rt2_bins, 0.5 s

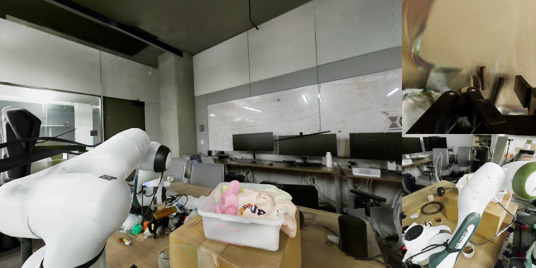R 554 422 15, -3 -1 -100, -97 23 2, 44. Camera -99 -391 602, 81 58 1, 58 -81 -5

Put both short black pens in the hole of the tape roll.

0 128 128 128 128 128 128 118
